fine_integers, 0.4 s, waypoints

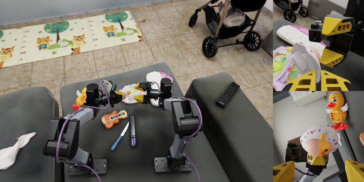R 369 -38 175, 17 98 -8, -37 -2 -93, 62. L 351 37 183, 38 -90 -21, -81 -44 38, 2. Camera -109 -17 935, 54 -3 -84, -3 -100 1
36850,-3777,17493,-15963,4415,1536,6249,35123,3670,18296,17904,-7224,11032,204

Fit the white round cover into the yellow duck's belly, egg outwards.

37090,-2208,17893,-16052,4173,1748,6232,34956,3595,18513,17742,-7340,11100,0
